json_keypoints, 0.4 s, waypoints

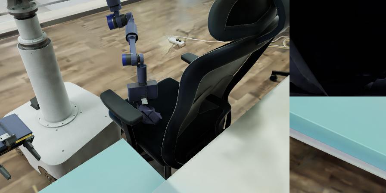R 428 -425 813, 92 -1 -40, 11 -95 28, 82. L 368 198 532, 8 -7 -99, -64 -77 0, 43. Camera 906 -510 1353, -46 62 -64, 80 60 0
{"right": {"points": [318.1, -423.5, 860.5, 422.6, -376.1, 798.6, 434.0, -473.3, 827.4]}, "left": {"points": [357.7, 206.3, 651.0, 347.4, 174.1, 531.6, 387.6, 222.7, 531.7]}}

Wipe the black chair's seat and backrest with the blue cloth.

{"right": {"points": [317.3, -422.6, 859.0, 421.7, -375.2, 797.0, 433.2, -472.4, 825.8]}, "left": {"points": [355.5, 222.3, 699.2, 350.9, 195.2, 579.8, 382.5, 233.7, 580.2]}}
